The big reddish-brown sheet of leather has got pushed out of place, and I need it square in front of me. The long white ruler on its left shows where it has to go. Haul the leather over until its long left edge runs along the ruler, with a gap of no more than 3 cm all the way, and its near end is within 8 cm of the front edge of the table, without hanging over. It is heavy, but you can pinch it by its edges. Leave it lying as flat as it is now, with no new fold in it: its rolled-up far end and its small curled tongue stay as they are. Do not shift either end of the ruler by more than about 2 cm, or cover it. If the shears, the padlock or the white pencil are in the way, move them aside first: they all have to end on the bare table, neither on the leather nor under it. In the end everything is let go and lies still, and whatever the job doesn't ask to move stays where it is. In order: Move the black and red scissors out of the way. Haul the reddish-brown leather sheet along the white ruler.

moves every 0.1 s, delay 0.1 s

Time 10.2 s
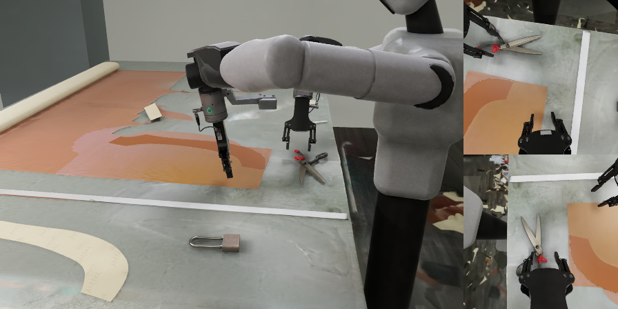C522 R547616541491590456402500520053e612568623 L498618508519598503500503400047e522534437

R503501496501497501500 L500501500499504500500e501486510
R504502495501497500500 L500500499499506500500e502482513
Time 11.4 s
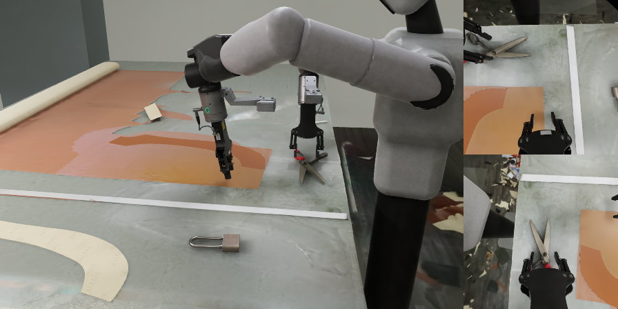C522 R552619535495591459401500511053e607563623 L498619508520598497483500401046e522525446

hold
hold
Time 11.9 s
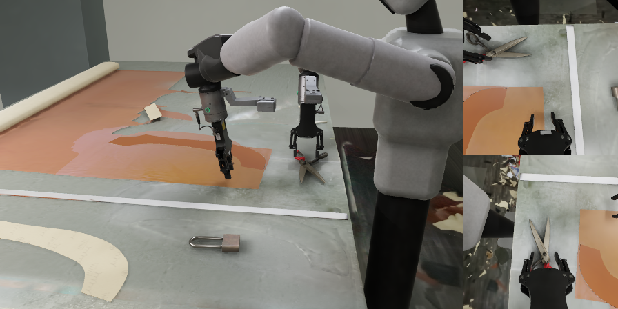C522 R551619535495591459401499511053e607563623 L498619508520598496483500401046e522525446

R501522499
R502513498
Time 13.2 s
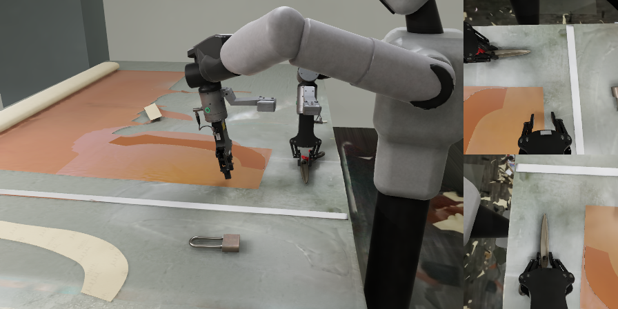C522 R551626535495591460401500511023e607565622 L498619508520598496483500401046e522525446

R499473500
R497463500
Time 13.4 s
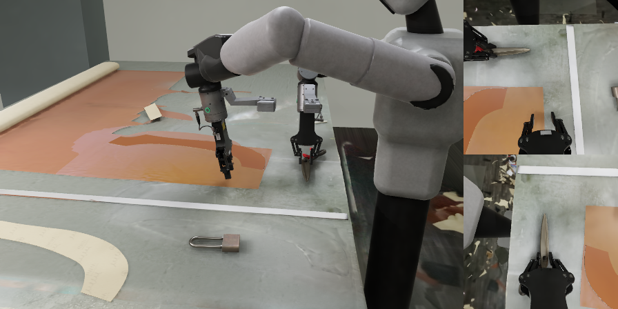C522 R552623535497591460401501511023e606564622 L498619508520598496483500401046e522525446

R497474500
R497490500e498491501
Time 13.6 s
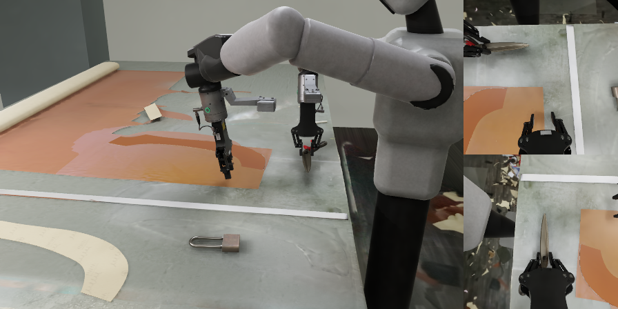C522 R551617535496591460401501511023e606562623 L498619508520598496483500401046e522525446

R499498500e499494501
R498498500
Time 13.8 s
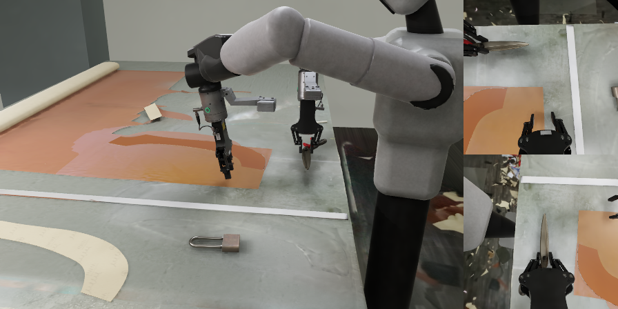C522 R551616535496591460401501511023e605560623 L498619508520598496483500401046e522525446

R499497499
R499498499
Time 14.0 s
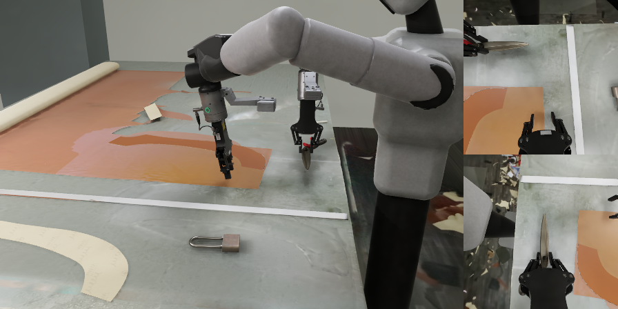C522 R551616535496591460401500511023e605560623 L498619508520598496483500401046e522525446

hold
hold
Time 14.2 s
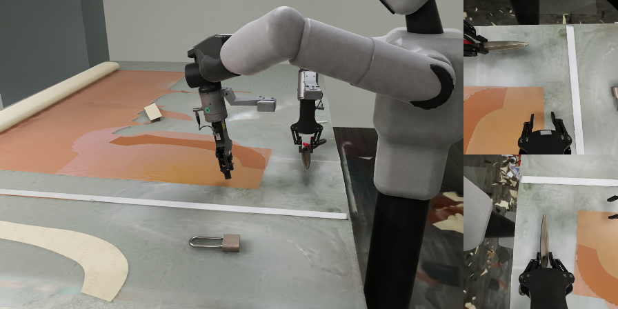C522 R551616535496591460401500511023e606560623 L498619508520598496483500401046e522525446

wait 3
R495498511500504500490
R489496523500508500490
R484495532500510500490
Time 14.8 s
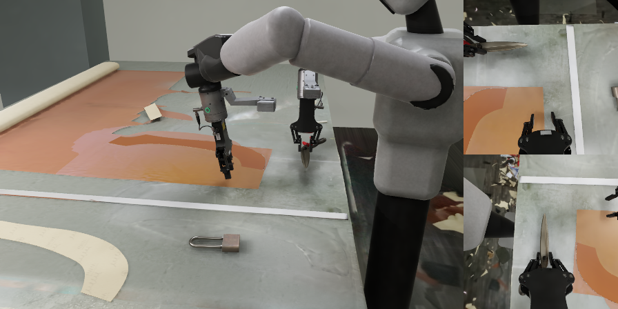C522 R550615538494591460401500514023e607559623 L498619508520598496483500401046e522525446

R484495534500511499490
R484496536500512500490
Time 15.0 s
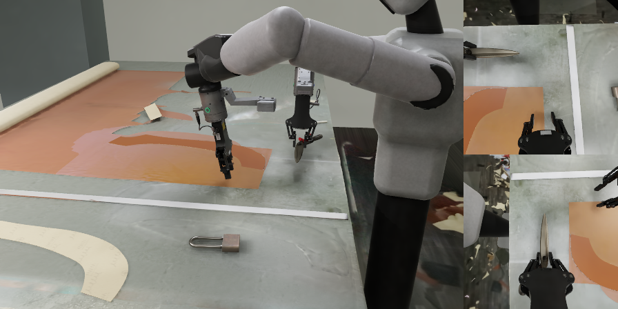C522 R547614544492591460402500521023e611558625 L498619508520598496483500401046e522525446

R490497523500508500490
R491498523500508500490e510490503
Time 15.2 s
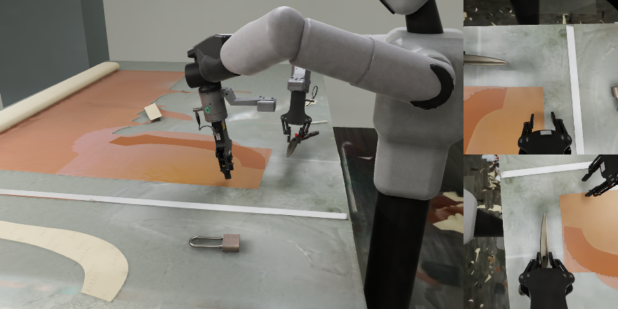C522 R544613550489591461404500528023e614557625 L498619508520598496483500401046e522525446

R489498529500510499490e512489503
R484497538501512500490
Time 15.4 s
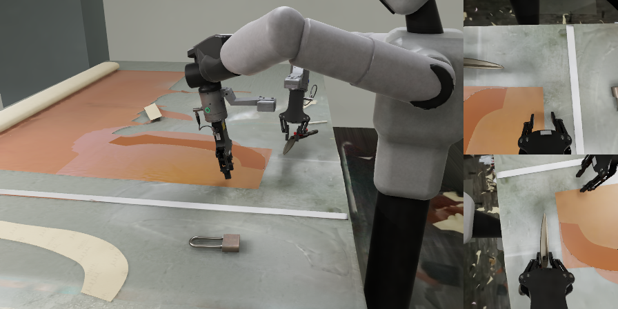C522 R542613554487591461406501533023e616555626 L498619508520598496483500401046e522525446

R490498523500507500490
R492499523500507500490
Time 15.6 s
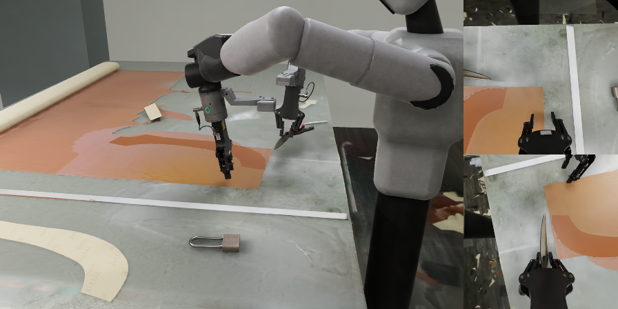C522 R540612561484591463408501540023e618554626 L498619508520598496483500401046e522525446

R490499530500510500490
R487498537500513500490
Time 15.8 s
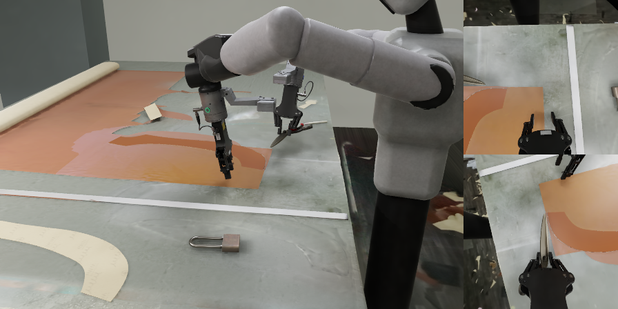C522 R538612565483591463411501545023e620554627 L498619508520598496483500401046e522525446

R492499523500508500490
R493501523500508500490
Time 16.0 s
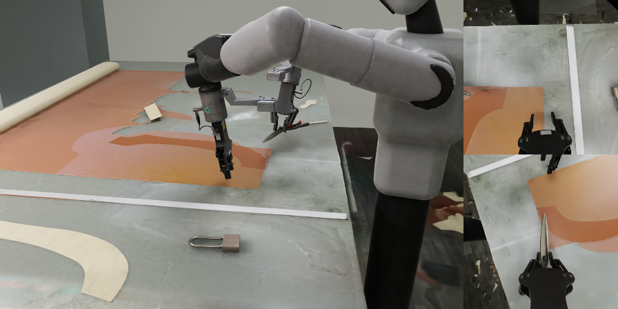C522 R535612571480591465414501551023e622553627 L498619508520598496483500401046e522525446

R491501530500510500490
R489501538501512500490
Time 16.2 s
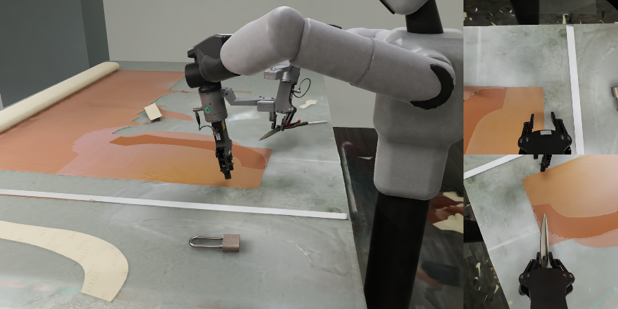C522 R534612576478591466417501556023e623553627 L498619508520598496483500401046e522525446

R494501524500508500490
R495502524500508500490
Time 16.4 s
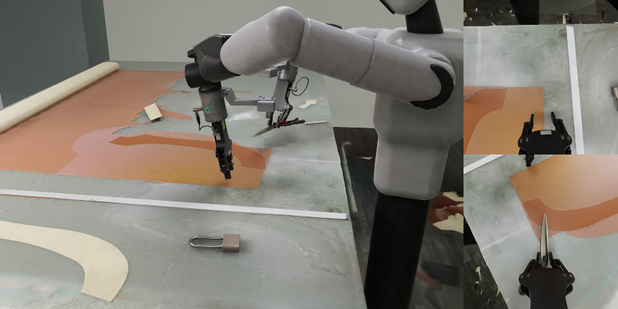C522 R532612582475591468421500562023e624553627 L498619508520598496483500401046e522525446

R493503531500511499490
R491503538500513500490
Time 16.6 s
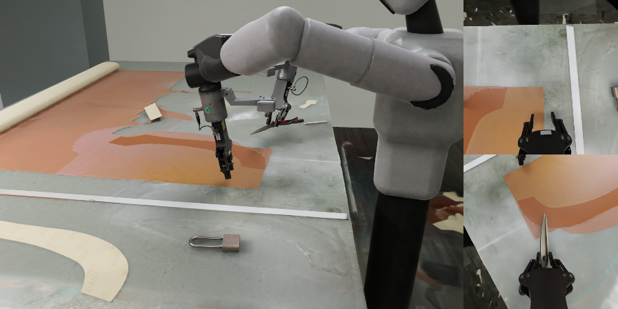C522 R531612587473591469425500566023e625553627 L498619508520598496483500401046e522525446

R495502523500508500490
R496503524500508500490
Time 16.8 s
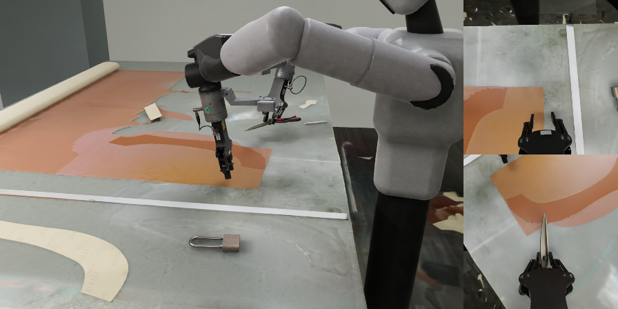C522 R529612593471591472431500572023e626552627 L498619508520598496483500401046e522525446

R494504531500510500490
R493504539500513500490
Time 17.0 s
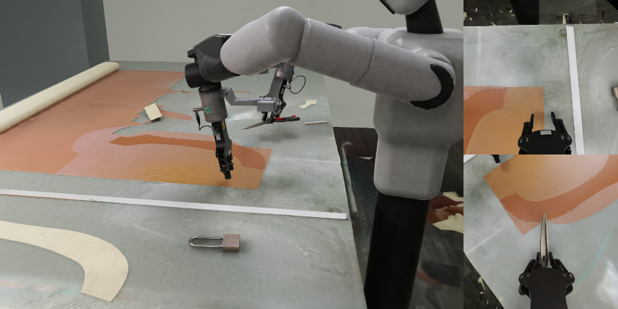C522 R528613598469591473435500576023e627552627 L498619508520598496483500401046e522525446

R496503523500508499490
R497504524500508499490
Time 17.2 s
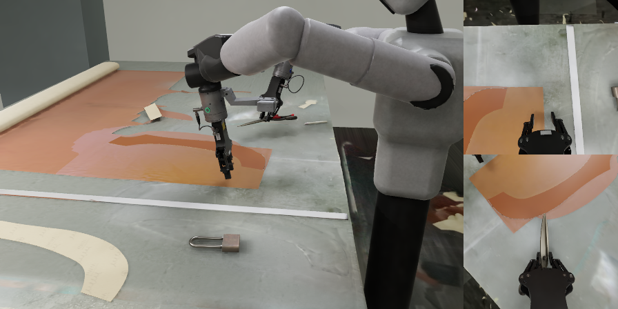C522 R526613605467591476441500581023e627553627 L498619508520598496483500401046e522525446

R495505530500510500490
R494506536500512500490
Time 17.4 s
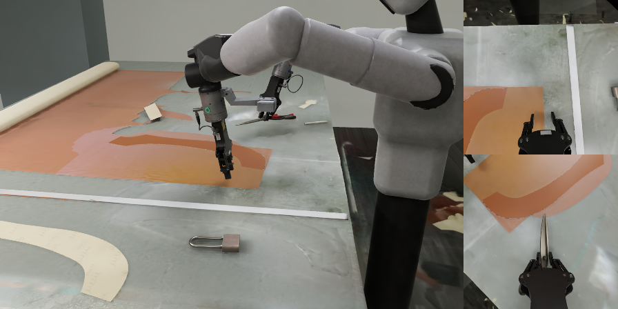C522 R525614609466591478445500584023e627553627 L498619508520598496483500401046e522525446

R497504523500508500490
R499510515500505500490
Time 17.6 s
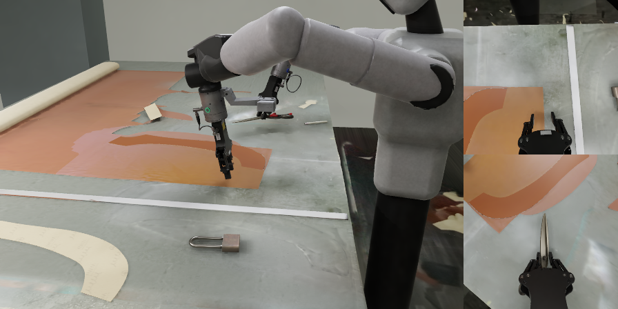C522 R524615615464591480452500588023e627553627 L498619508520598496483500401046e522525446

R499515510500504500490
R500517510500503499490
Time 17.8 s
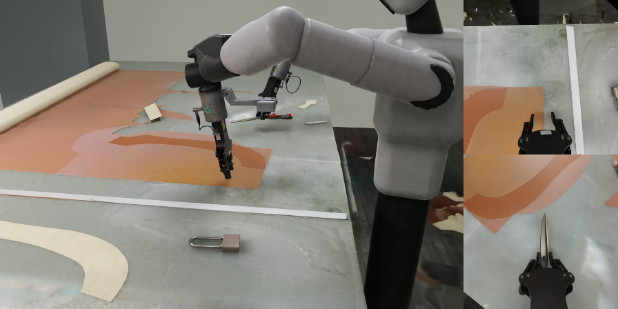C522 R523617618463591482455500589023e627553627 L498619508520598496483500401046e522525446

R500513506499502499490
R501511504
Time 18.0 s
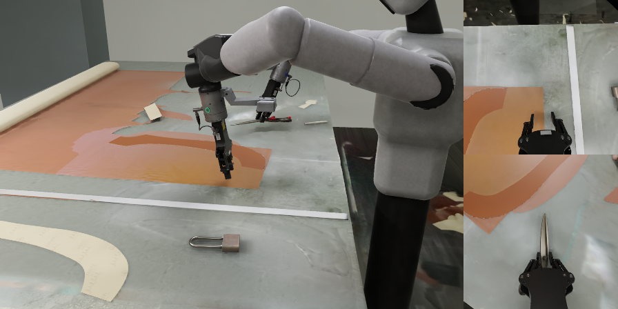C522 R523620620463591482456500590023e627554627 L498619508520598496483500401046e522525446

R501510502
R501510500
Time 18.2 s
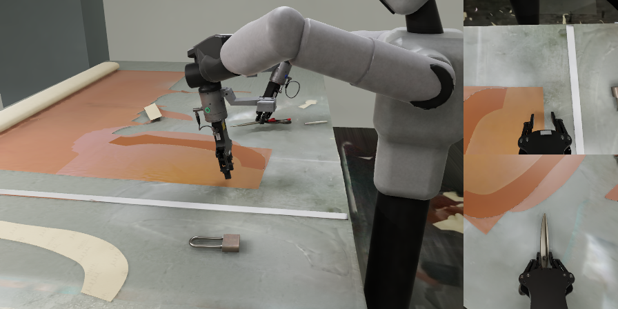C522 R523621620463591482457500590023e627554627 L498619508520598496483500401046e522525446

R501509500
R501507500
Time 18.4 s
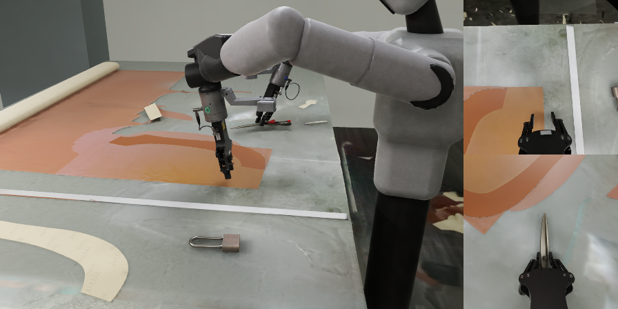C522 R523623620463591482457500590023e627555627 L498619508520598496483500401046e522525446

R501506501
R501507501
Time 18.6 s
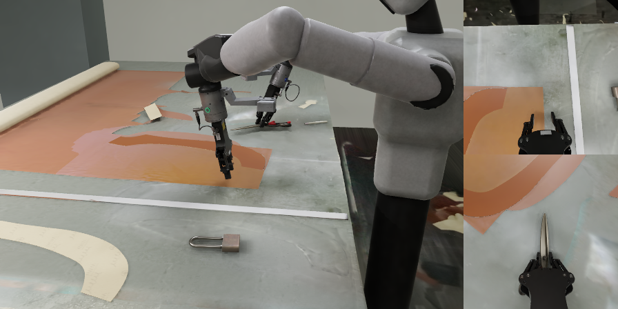C522 R523624620463591482457500590023e627555627 L498619508520598496483500401046e522525446

R501507501
R501505500
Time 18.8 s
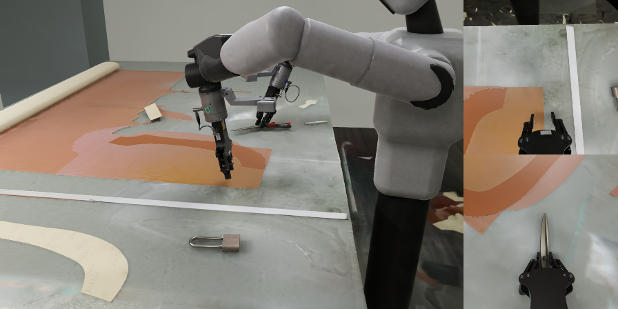C522 R523625620463591482457500590023e627555627 L498619508520598496483500401046e522525446

R501502500
R501501501500500500531
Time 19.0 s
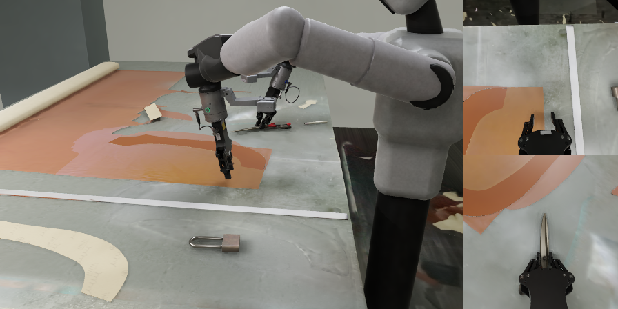C522 R523626620463591482457500590023e627555627 L498619508520598496483500401046e522525446

R501501501500500500531
R501501501500500500526
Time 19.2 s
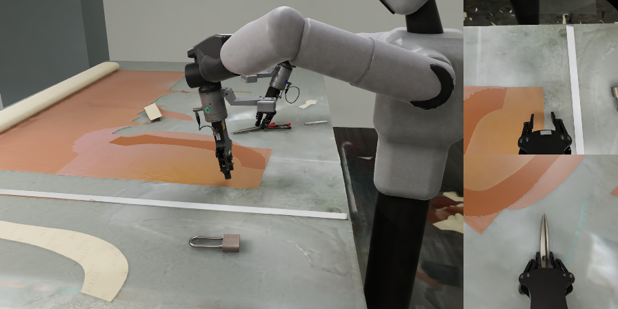C522 R523626620463591482457500590036e627555627 L498619508520598496483500401046e522525446

R501502500500500500508
hold
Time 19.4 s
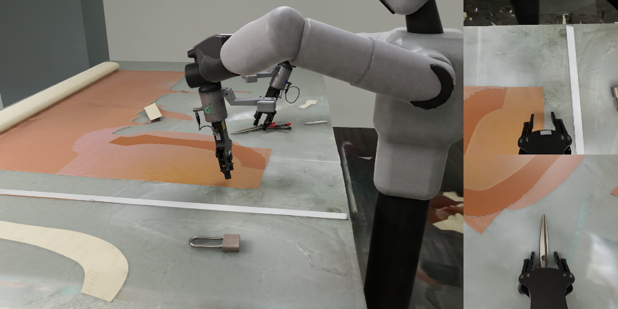C522 R523626620463591482457500590052e627555627 L498619508520598496483500401046e522525446

hold
hold
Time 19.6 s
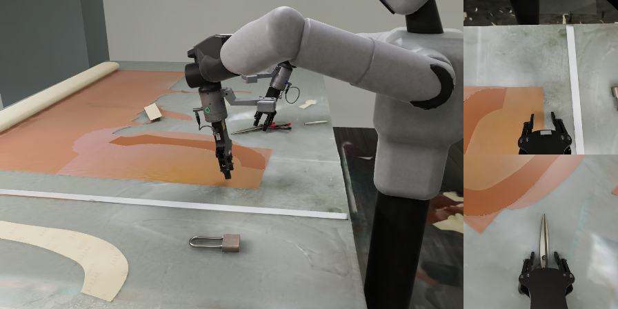C522 R523626620463591482457500590052e627555627 L498619508520598496483500401046e522525446

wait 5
R500487500 L500501500
R500475500 L500503501
R486470501500502503500 L500504501
